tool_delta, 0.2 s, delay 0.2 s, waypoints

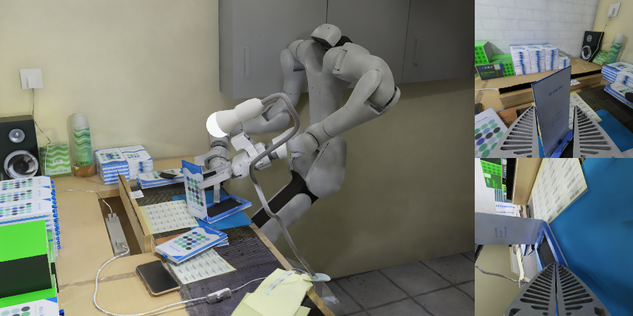R -77 797 1732, -1 49 -87, 1 87 49, 0. L -113 662 1597, -90 44 6, 5 -3 100, 69. Camera 820, 0 34 94, 100 0 0

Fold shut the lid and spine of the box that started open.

R500500500499501500500 L488517489501499513499
